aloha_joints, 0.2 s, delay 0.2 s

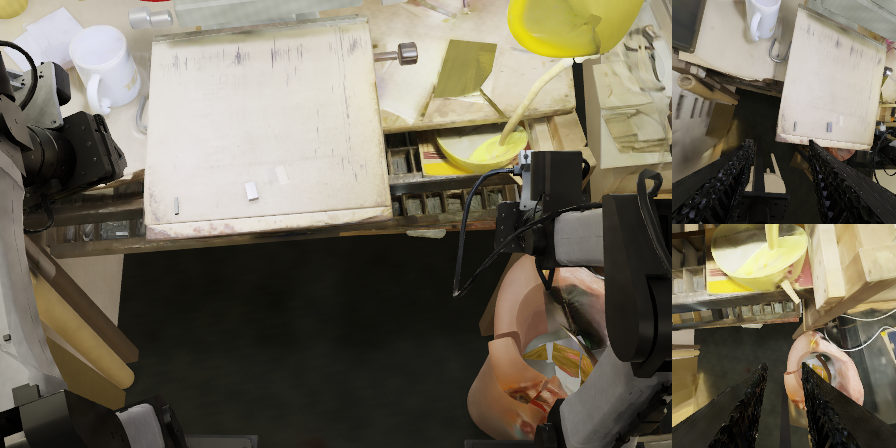R joints 1 99 34 7 0 2, 346 -228 -27, 53 -1 -85, -2 -100 -1, 38. L joints 21 73 78 -71 16 -1, 273 288 235, 46 -11 -88, 26 -93 25, 58. Camera -114 7 854, 46 3 -89, 2 -100 -2
[0.367, 1.271, 1.365, -1.247, 0.278, -0.026, 0.62, 0.016, 1.724, 0.590, 0.121, 0.004, 0.031, 0.41]

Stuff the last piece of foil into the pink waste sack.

[0.367, 1.271, 1.365, -1.247, 0.278, -0.026, 0.63, 0.147, 1.799, 0.762, 0.153, 0.166, 0.176, 0.38]
